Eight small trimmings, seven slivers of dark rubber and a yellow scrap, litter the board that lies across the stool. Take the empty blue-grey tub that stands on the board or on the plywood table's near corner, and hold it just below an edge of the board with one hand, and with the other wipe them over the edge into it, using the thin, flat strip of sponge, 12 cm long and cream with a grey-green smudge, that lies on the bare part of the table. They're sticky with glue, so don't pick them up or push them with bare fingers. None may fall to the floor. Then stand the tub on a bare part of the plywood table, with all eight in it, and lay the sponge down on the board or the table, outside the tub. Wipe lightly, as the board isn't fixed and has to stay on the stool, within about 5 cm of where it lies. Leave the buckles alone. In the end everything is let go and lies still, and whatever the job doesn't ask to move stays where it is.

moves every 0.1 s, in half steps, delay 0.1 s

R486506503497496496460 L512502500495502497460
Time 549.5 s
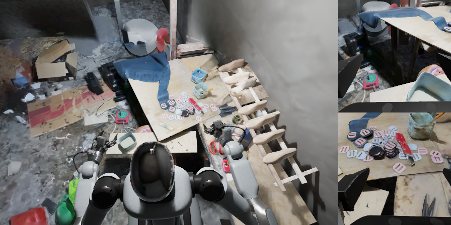C562 R566802390477557579596502527099e608762244 L402813377521530593597499478099e397777220

R473512505495492495460 L525502501493502493460
R441522511488482488460e563456575 L552498504485504487460
R419532514482476483478e581440615 L573500506476506480461
R393544516477468478490 L600496509471510475472
R379552519473464477500 L614498509466512472485
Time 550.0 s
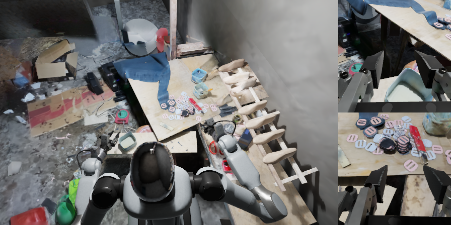C562 R550809392472569566591496542050e618754262 L415816377530544585595481476033e392779225

R376550524473462475500e546392742 L620498510463512468500e467530572
R380560521470460469500e511364771 L618496512465512468500e417496589
R370576521464456462500e468340808 L620500508464512470500
R363586528460448453500e413292855 L617508504462514473500
R362598535456442441500e353264881 L615510506462514471500e421474629
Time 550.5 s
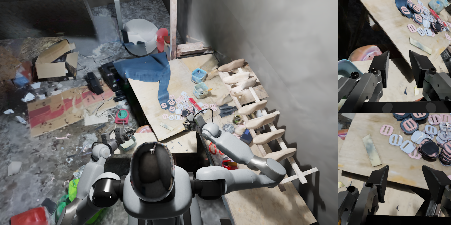C562 R520815394460578549578501562049e619745302 L447816378553557563582446480030e379780247

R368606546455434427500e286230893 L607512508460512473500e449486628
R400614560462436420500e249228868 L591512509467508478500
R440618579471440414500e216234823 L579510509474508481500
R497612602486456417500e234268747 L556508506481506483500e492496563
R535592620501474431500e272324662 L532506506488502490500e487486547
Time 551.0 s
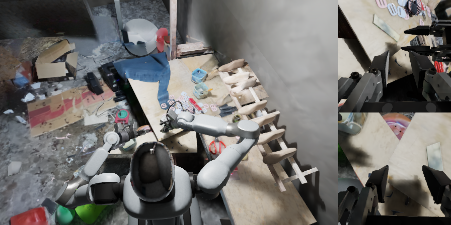C562 R484834388464593511551510585049e595731345 L471817379570558541566426492030e371779270

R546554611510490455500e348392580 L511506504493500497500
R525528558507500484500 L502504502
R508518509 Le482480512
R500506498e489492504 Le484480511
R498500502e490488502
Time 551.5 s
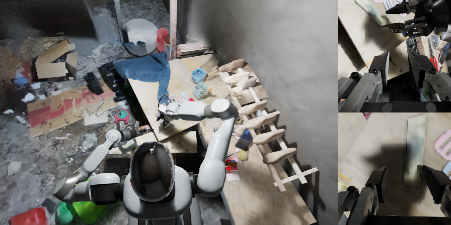C562 R489842402482597513549497587049e571714362 L472817380571558540566425493030e369776275

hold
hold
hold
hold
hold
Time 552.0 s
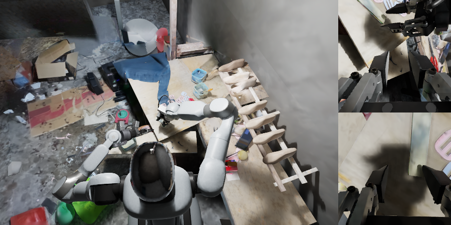C562 R489842402482597513548497587049e569713362 L472818380571558540565425494030e368776276

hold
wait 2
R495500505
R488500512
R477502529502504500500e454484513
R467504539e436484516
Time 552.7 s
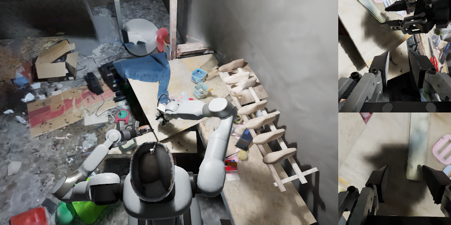C562 R486842405482597513550498587049e566713363 L472818380571558540565425494030e368776276

R467502549502504498500
R469502553502506500500
R475502537
R482502524e460492506
R492502512e470488504
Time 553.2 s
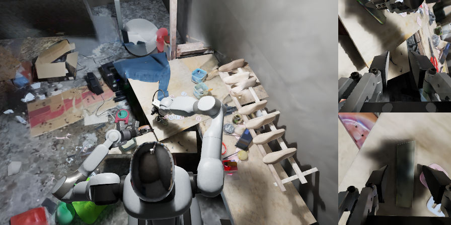C562 R478843414482597514552497585049e555712365 L472818380571558540565425494030e368776276

R503500507
R507502503
hold
hold
R500506500500502500500
R496512503
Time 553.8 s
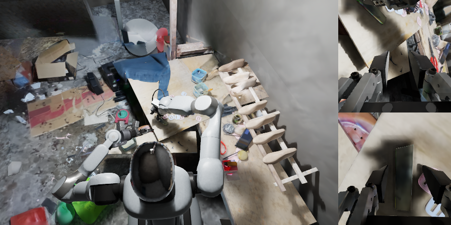C562 R478843415482597515552496585049e552711366 L472818380571558540565425494030e368776276

R496510503
R496510501
R496512503498502498500e478500502
R496514501e474498503
R499512504
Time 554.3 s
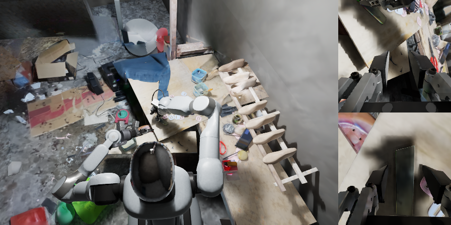C562 R477846415483598514553497585049e550712366 L472818380571558540565425494030e368776276

R501512504
R498512500
R499512496
R500512498
R500512498
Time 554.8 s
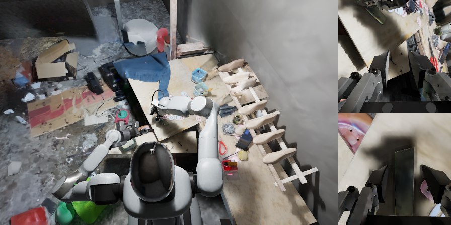C562 R477848416483598514554497584049e548713366 L472818380571558540565425494030e368776276

R500512500
R500512500
R500512498
R500512498
R500500500
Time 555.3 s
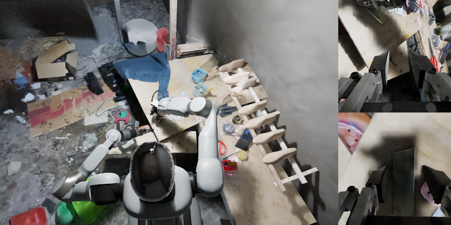C562 R477849417483597515554497584049e547715366 L472818380571558540565425494030e368776276

R500500500
hold
hold
hold
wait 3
R500500500500500502460
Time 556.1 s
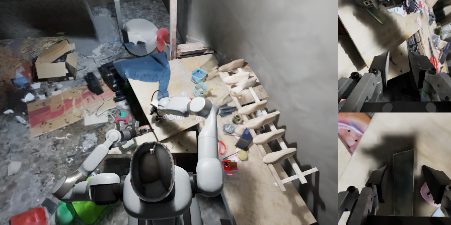C562 R477849417483598514553497585049e547715366 L472818380571558540565425494030e368776276

R500500500500500502460
R502502498500502500461
R500502498500500500474
R500502498500500500475
R500502498500500500475
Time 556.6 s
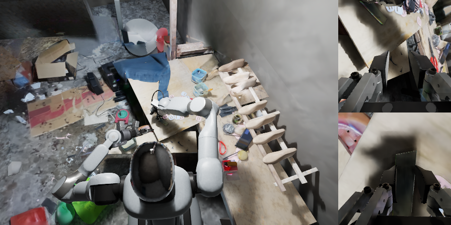C562 R477849417483597515553497584026e548714366 L472818380571558540565425494030e367775276

R499490496
R499478496498502502490
R503464495496512509490 Le477470517
R508454498495520515490 Le472460522
R512464490492530524490
R511474484492538532490
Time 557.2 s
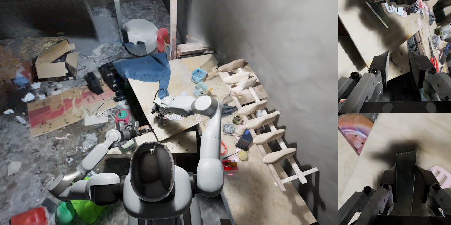C562 R478842415475596513564507576026e557712365 L472817380571558540565425493030e364771279

R516482479488542535490 Le477466519
R515484473486540533490 Le472456524
R514482477488540533490e584518470 L503508507
R514482477488542535490 L512516510
R517484474488542535490 L525538526
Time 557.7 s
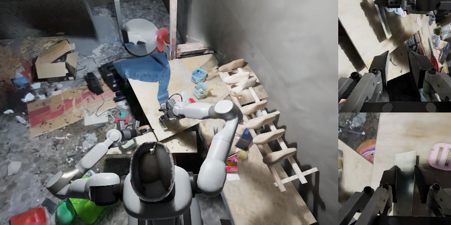C562 R482838410452586518582536545026e579717358 L474819381571558540565424493030e365770283

R517486474488540533490 L537556542e525522556
R514484477488538531490 L545562542e527520564
R512484479488538531490e566542451 L539560543
R507486484492528524490e549536460 L535548536
R506492487495518515490 L530540529
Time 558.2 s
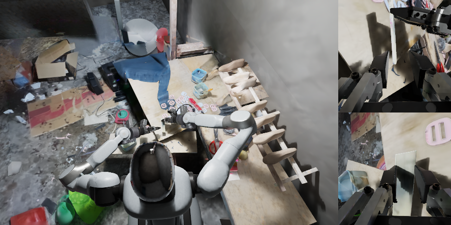C562 R487835405439574528579560513026e595724348 L485832390571558539565424494030e372777292

R499490496498508509490 L520526521e506492540
R498494502 L512518512e495480536
R499494504 L500508508
R499496504 L493504505
R499496504 L494502503
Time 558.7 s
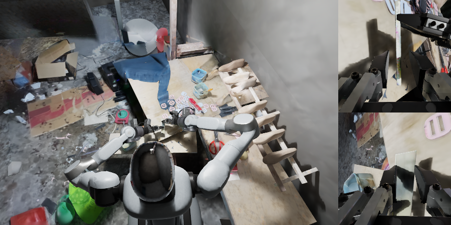C562 R486834404437572530577563510026e598726346 L489835392571558539565424494030e375779297

R501496504 L494500503
R501498504 L494500503
L496500503
L494502501
L496502501
hold
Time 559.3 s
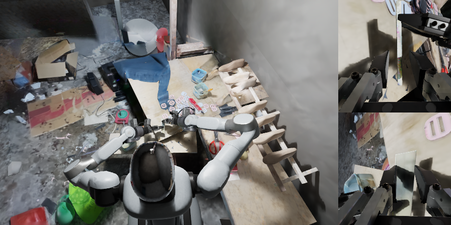C562 R486834405437572530577564510026e598726345 L489836393571558540565425494030e375778298

hold
hold
hold
L500500500500502500470
L500500500500502500470
L498500500500500500480
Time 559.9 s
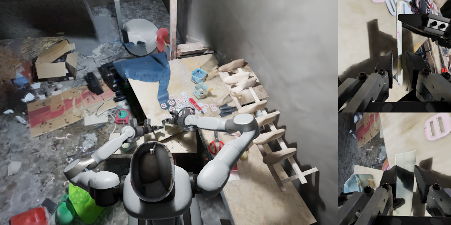C562 R486834405437571530577564510026e598726346 L488835393571558539565424493005e374778298

hold
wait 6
R500500500500500498520
R502498500500500498520
R511490496500500500518
R518482486500500500506 Le492486512
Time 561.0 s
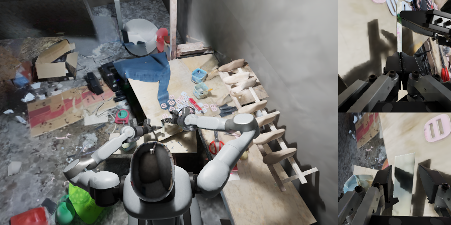C562 R487833405437572530577563510043e599725345 L488836393571558540565425493004e374777298

R523474483 L498498498e488482512
R523470481 L493494497
R515482485 L473484489
R504492489 L454474482
R476502480504492491500 L420470475499500506496
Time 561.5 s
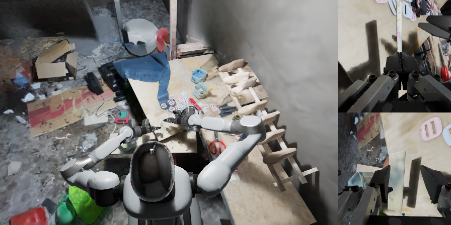C562 R492828403437572530577563510044e602722343 L482833391571558540566425494004e368771296

R454506474507486482500 L404468468498500511497
R412506456511476473500 L386474469497500517497
R393508449516470464500e415510565 L382482468494500522497
R374508439517466462500e390518572 L374490471493500526497
R372508437517466462500 L373490474495500527497e463414466
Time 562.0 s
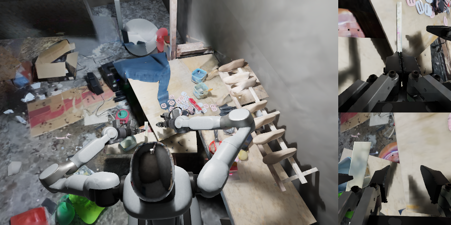C562 R473831394453583529587538531044e585722354 L452829383560572537578437497004e356753285

R372508437517466462500 L371494476495500527496e469418467
R377508444517468462500 L373498474493500528497
R383516453514474467500e349542529 L371498474493498528496
R388524456513478473500e365568510 L371498474493498528497
R409540473506488487500 L386496479495498525496
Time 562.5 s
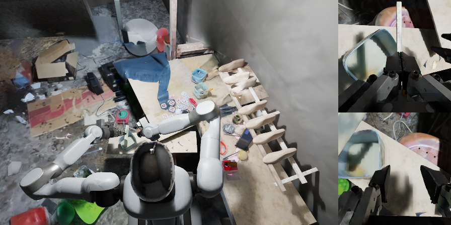C562 R443835380473591531582505557044e551727365 L418829376539586532591459500004e350736277

R430548487503496495500 L401496484496498521497
R467542508e473566487 L431498491497500515497
R485532507e499566484 L454500495498500509496
R497518507 L481500498
R500506502 L490498500
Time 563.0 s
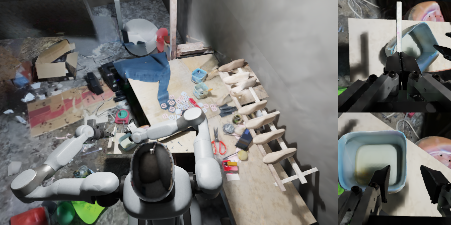C562 R433843379474591532581503558044e539740363 L402829373528591530595470501004e349727274

hold
hold
hold
hold
hold
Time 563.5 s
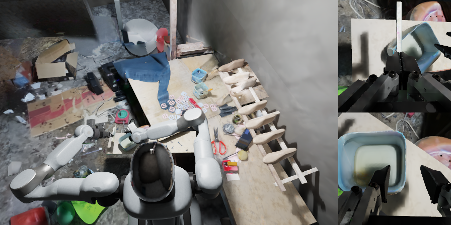C562 R433843379474591532581502558044e539741363 L402829373528591530595470501004e348726274

hold
hold
R498502502
R496506503
R495510507500498500500
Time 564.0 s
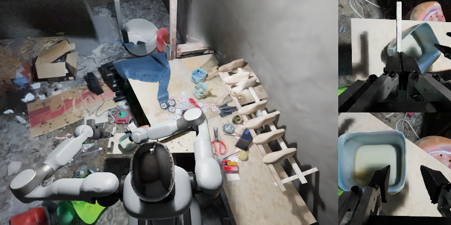C562 R433844379475591532581502558044e539742363 L402829373528591530595470501004e348726274

R493514505e508538488
R497512507e511544486
R496514503
R496510509
R495510507
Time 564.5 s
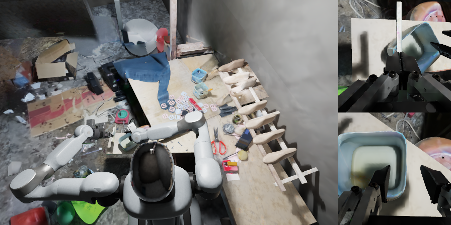C562 R432846381474591532581502559044e540748361 L402829373528591530595470502004e348726274

R495512505498498500500e502524489
R495514505e504530489
R495512505
R493510507
R493512507500498500500
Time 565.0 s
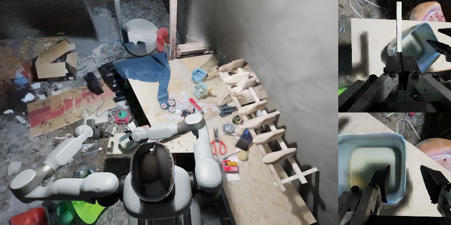C562 R431849382474591531580503560044e540752359 L402829373528591530595470502004e348726274

R495512505
R497514505e498516492
R495514505e498518492
R494512503
R493510507500498500500
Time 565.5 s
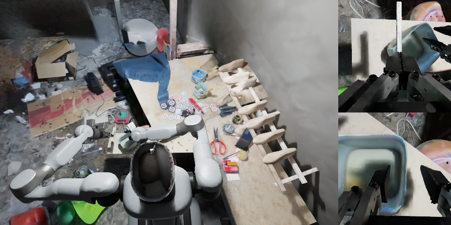C562 R430852383474591531580502560044e539754358 L402829373528591530595470502004e348726274

R493512505
R495512507
R496510503
R496508503
R498506500
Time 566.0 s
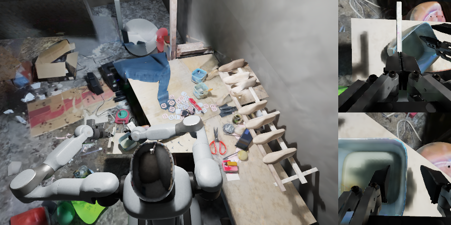C562 R429854385474591531579502561044e537755358 L402829373528591530595470502004e348726274

R498504500
hold
hold
R498502498500498502460
R498502498500498502460
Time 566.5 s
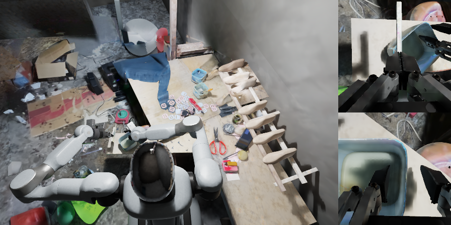C562 R429854385473591531579502562034e537755358 L402829373528591530595470502004e348726274

R502502500500500500467
R500500500500500500487
hold
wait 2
R502490500
R502478500
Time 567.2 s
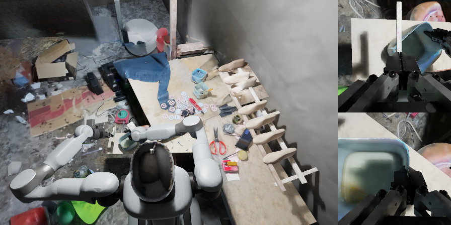C562 R429854384473591531579502562003e539755358 L402829373528591530595470502004e348726274

R522466488500504500498
R538458476500510500498
R566470453500516502498
R585480435500520502498e587538475
R605494419496522501498e596552461
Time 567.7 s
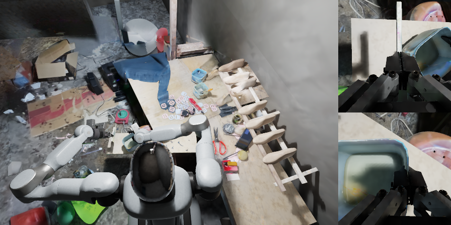C562 R444848378479591535586500551003e550755357 L402829373528591530595470502004e348726274

R599494414496522503498
R601492422498522502498
R603494421498522502498
R611498434500520502498 L504502499
R615498443498516500498 L508504498498500502497
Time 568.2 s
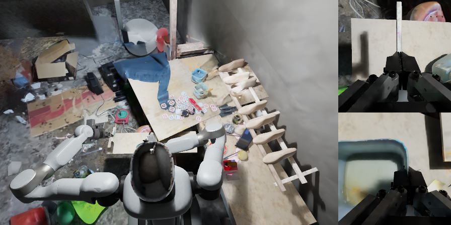C562 R472847361486591538595502532003e573761347 L402828373528591530595470502004e349727276

R622500454498516500498 L535520489498498509497
R623498464500514500498e610486434 L564532484496498511497
R626502466498514500498e612480424 L600546471494500513497
R624500466498514500498 L612552468493500518497
R624498468500514500498 L627556461493502518497e526560601
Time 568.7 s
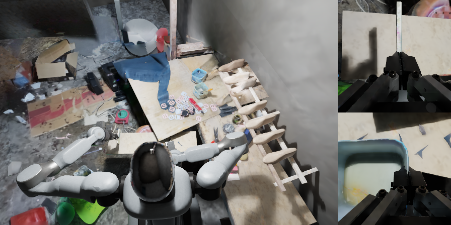C562 R505848353492592539598501518003e600756330 L416838370515595528598483507004e352734286

R624500466500514500498 L621556464493500518497e539568609
R626502468498516500498e592442395 L620554465493500518497
R626502468498516500498e584434386 L618554467493500518497
R617512471500514500498 L618550469493500516497
R605522476500512500498 L616546478495500515497
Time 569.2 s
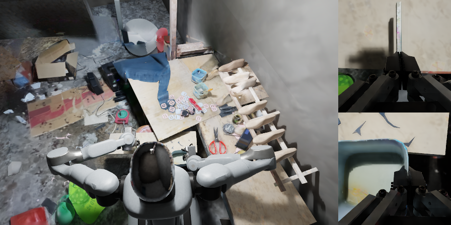C562 R536849345497592540600501505003e619744310 L445851362498597523600500509004e367754312

R574560480500508498498 L620536487496500513497
R546590487500506498498 L621530493498500509497
R519616490 L621520503499500506497
R514626497e469576510 L621514505499500506497
R506606509e471570506 L614508511e618516565
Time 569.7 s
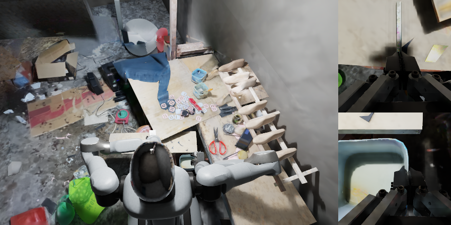C562 R545872342498592539600501502003e621745305 L477857361491597521599508509004e394769332

R506580523 L606508510499500504497e612490566
R501540547 L583504521
R499516557 L573504521501500504497
R496502564 L545506514e561480531
R494498562 L532502510e545468534
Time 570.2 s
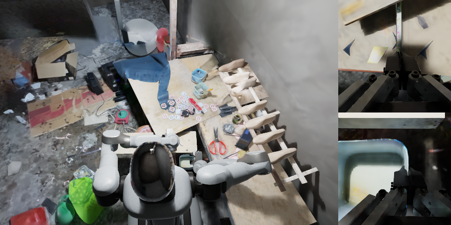C562 R546882349499592538600500501003e616754308 L497858363489597520599509509004e416770343

R497498545 L510500510
R497496535e498506498 L505500503
R497498517e499506494 Le511480514
R498498509 Le511480514
L503496504
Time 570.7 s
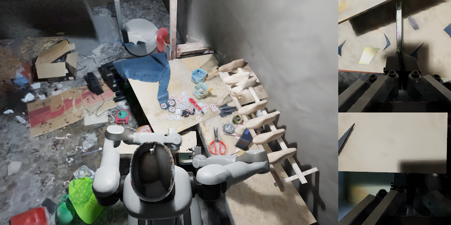C562 R545882356499592539600500501003e615755309 L499858365488597521599510509004e420765347

R499500504
R499500504
hold
hold
hold
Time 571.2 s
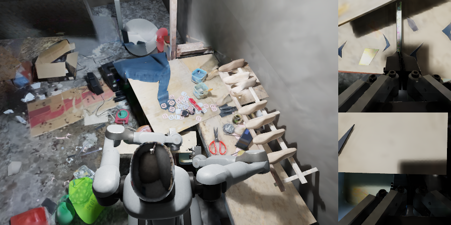C562 R545882357499592539600501501003e615755309 L500858365488597521599510509004e421764348

hold
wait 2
L500504498500500502504
L500506498
L500506500e511476516
L498508500e512470518
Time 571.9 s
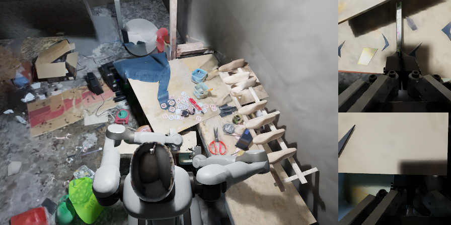C562 R545882357499592539600501501003e615755309 L500859363488597520599511509004e422763349

L500500500500500500500
L500500500
hold
hold
hold
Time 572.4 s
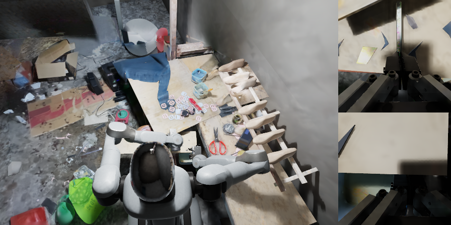C562 R545882357499592539600501501003e615755309 L500860364488597520599510509004e423759351

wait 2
L500502500
L500504500
L500504500e509476513
L498506500502502500500e511472514
L495504505
L496506499
L500506498
L498506500
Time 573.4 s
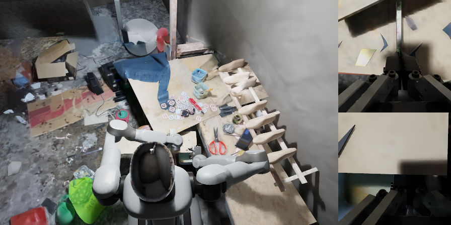C562 R545882357499592539600501501003e615755309 L500861364488597521599510509004e424756353

L498508500e509486506
L500500500
L500500500
hold
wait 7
L502502500
